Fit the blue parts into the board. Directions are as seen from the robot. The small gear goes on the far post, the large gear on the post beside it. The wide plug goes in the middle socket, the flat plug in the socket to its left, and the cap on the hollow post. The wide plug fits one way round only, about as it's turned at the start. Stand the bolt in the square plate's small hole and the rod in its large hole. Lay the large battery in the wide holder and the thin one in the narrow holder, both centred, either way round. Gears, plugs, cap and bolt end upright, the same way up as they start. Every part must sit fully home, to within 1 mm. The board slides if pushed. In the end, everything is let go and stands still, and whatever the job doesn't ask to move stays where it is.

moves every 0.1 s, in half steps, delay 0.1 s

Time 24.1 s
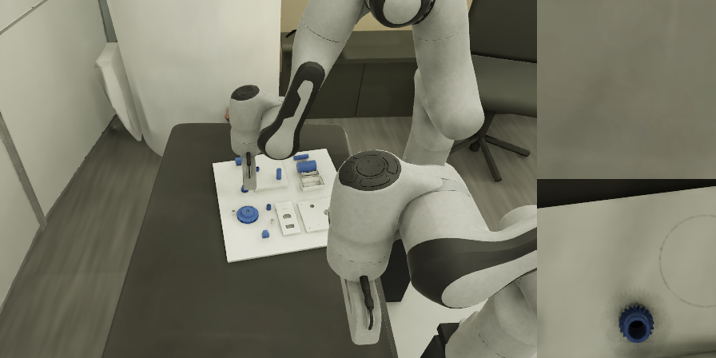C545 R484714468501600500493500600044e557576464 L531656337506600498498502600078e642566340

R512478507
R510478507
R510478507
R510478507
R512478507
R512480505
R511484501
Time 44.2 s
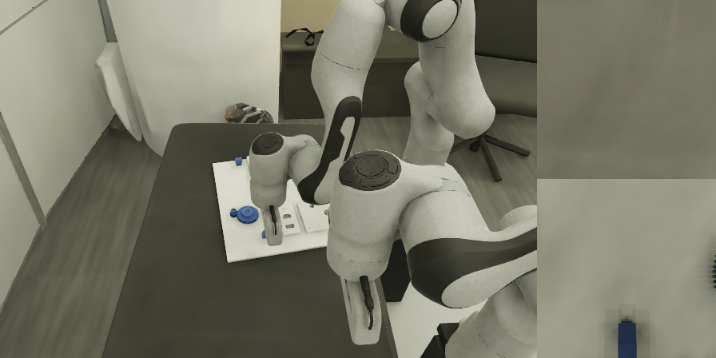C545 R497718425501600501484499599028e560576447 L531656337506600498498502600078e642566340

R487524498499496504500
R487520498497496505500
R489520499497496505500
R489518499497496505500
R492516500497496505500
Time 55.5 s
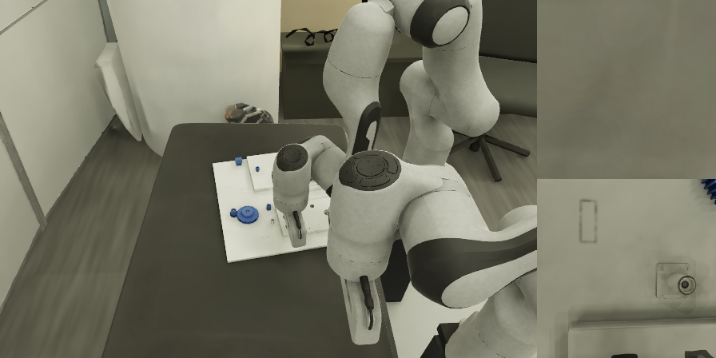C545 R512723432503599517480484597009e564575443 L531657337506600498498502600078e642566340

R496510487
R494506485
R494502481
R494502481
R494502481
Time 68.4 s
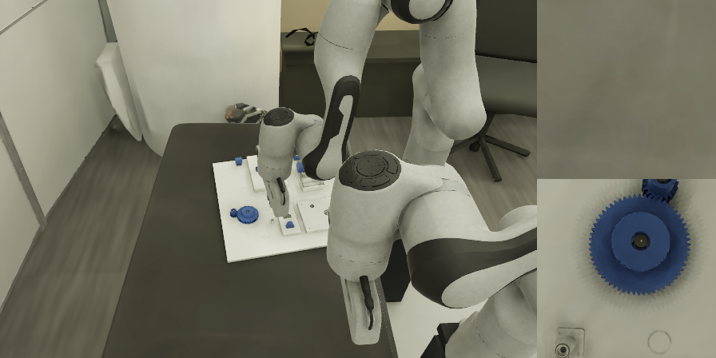C545 R499716445495600499477500597012e563572459 L531657337506600498498502600078e642566340

R514494475498498509490
R508500479498498509490
R507504481498498509490
R507504481498498509490
R505504482498498509490
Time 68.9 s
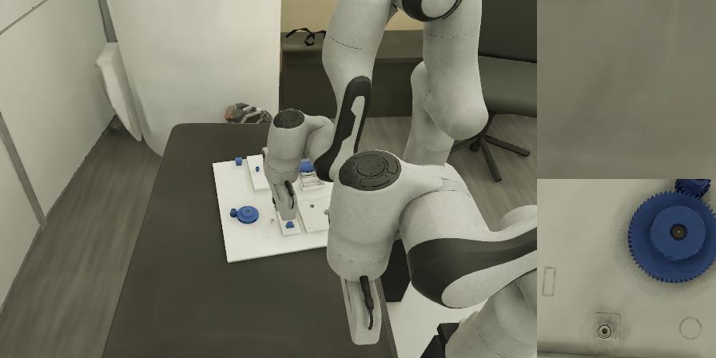C545 R503714440492600498475500597012e566571457 L531657337506600498498502600078e642566340

R505504482498498509490
R504504484498498509490
R501504489498498507490
R498504494498498507490
R495502497
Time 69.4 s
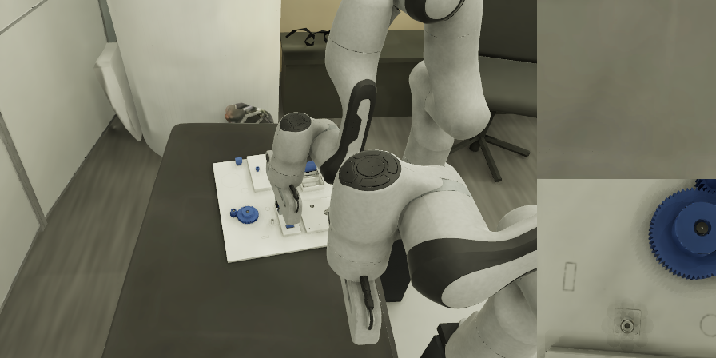C545 R505714437490599498474500597012e566571456 L531657337506600498498502600078e642566340

R493502498
R493502498
R494502500
R496504499
R498506501
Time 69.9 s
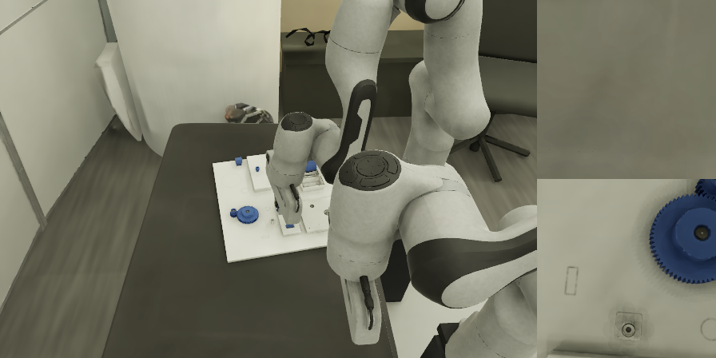C545 R504714437488599497474500597012e566571456 L531657337506600498498502600078e642566340

R498506501
R498506499
R498506499
R498506501
R498506501
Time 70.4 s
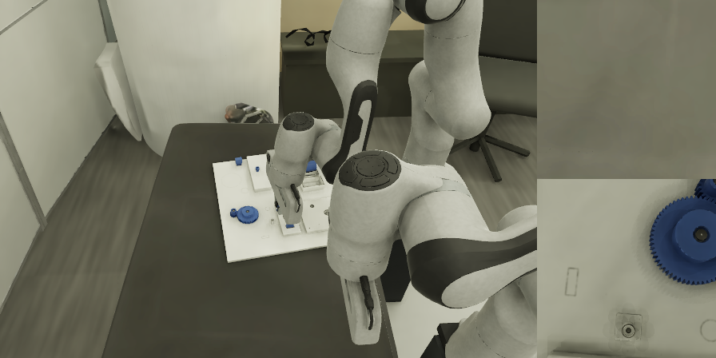C545 R505714437487599497474500596012e566571455 L531657337506600498498502600078e642566340

R498506501
R498504501
R496502499
R496500499
R496500499
R496500499
R496500499
hold
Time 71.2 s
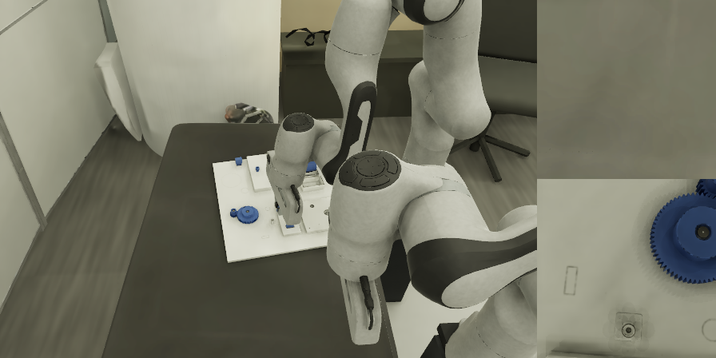C545 R505715437487599497474500596012e565571455 L531657337506600498498502600078e642566340

hold
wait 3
R491510498
R482520497
R478530496
R477536494
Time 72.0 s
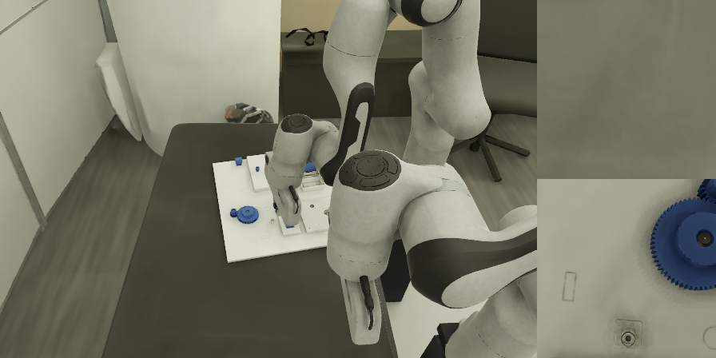C545 R503716437487599497473500596012e564572455 L531657337506600498498502600078e642566340

R484530494
R488526495
R493522496
R495516497
R495512497
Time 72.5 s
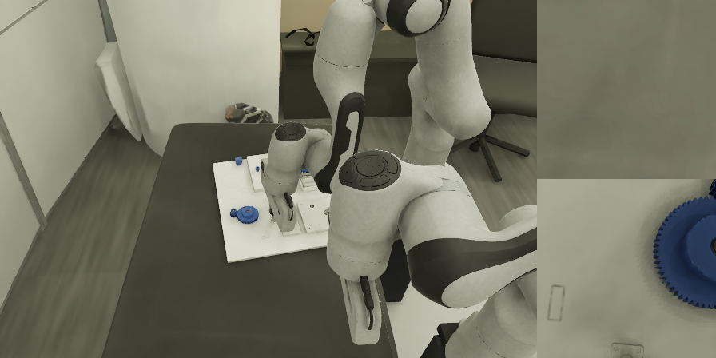C545 R501721437488599497473500596012e558576453 L531657337506600498498502600078e642566340

R495510497
R495508497
R495508497
R495508497
R495508497
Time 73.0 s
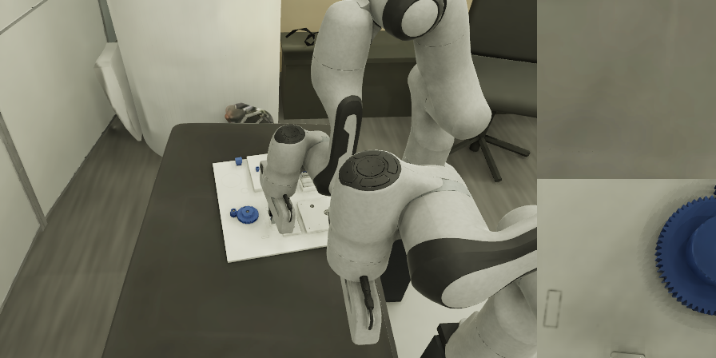C545 R500722436487599497473500596012e557577453 L531657337506600498498502600078e642566340

R493508498
R493504498
R493504498
R493502498
R493502498
